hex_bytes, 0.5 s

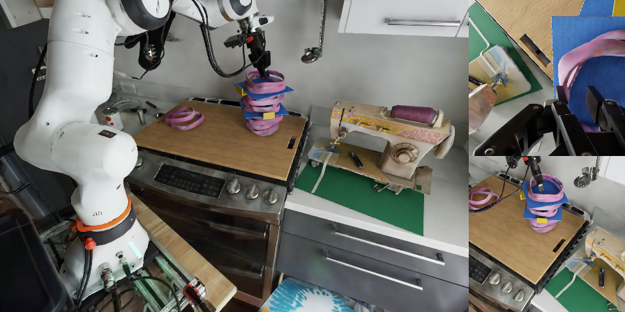R 117 309 989, 32 94 -12, -40 25 88, 28. Camera 646, -1 59 81, 100 2 0

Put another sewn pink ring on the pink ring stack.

A3C9CE67F7A57C7642AF8
